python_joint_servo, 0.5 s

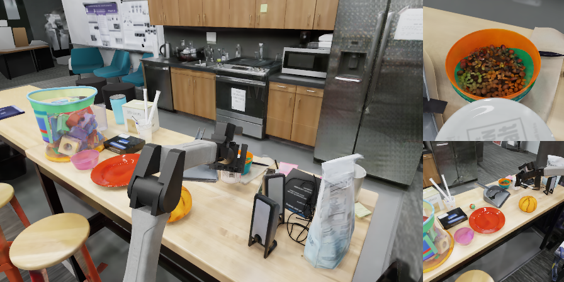R joints 1 116 97 -15 -8 -5, 562 31 84, 81 15 -56, 18 -98 -1, 70. Camera -201 -324 612, 79 44 -44, 47 -88 -3
arm.servo_j([0.021, 2.028, 1.696, -0.270, -0.134, -0.085])
arm.gripper.move(0.070)

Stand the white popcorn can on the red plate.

arm.servo_j([0.020, 1.996, 1.705, -0.281, -0.136, -0.084])
arm.gripper.move(0.029)
